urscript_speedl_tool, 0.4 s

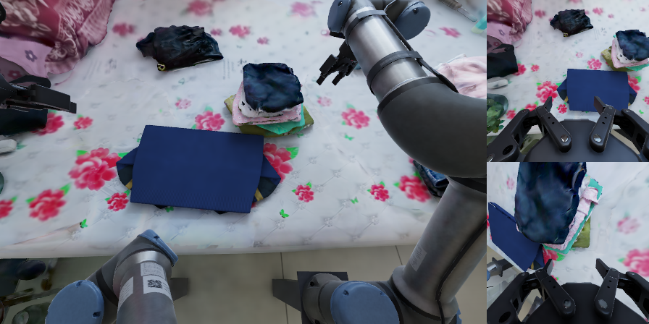R 329 541 625, -31 94 -15, 84 35 41, 88. L -377 338 297, 2 88 48, 100 -1 -2, 88. Camera 762, 3 88 47, 100 -4 0

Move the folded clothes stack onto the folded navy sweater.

speedl(in_tool([0.050, 0.150, 0.171, 0.30, -0.05, -0.11]), a=5) # right
rq_move(0) # right
speedl(in_tool([0.000, 0.000, 0.000, 0.00, 0.00, 0.00]), a=5) # left
rq_move(0) # left
